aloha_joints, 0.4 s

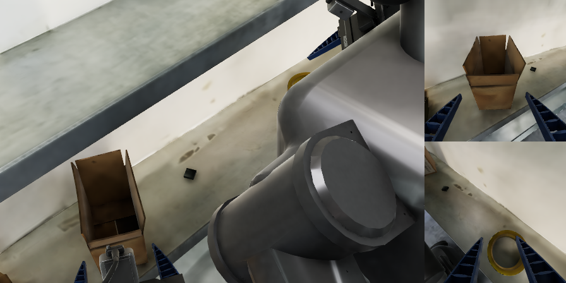R joints 23 -47 -26 -142 102 -67 65, 295 -237 122, 53 50 -69, 68 -73 0, 51. L joints 58 30 17 -128 -45 -39 15, 221 287 101, 86 -42 -27, -44 -90 0, 100. Camera -123 416 788, 47 -43 -77, -67 -74 0
[1.016, 0.530, 0.297, -2.233, -0.786, -0.673, 0.267, 0.99, 0.399, -0.824, -0.453, -2.483, 1.789, -1.167, 1.135, 0.50]

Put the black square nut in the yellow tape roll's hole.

[1.016, 0.530, 0.297, -2.233, -0.786, -0.673, 0.267, 1.00, 0.269, -0.803, -0.284, -2.457, 1.901, -1.191, 1.289, 0.49]
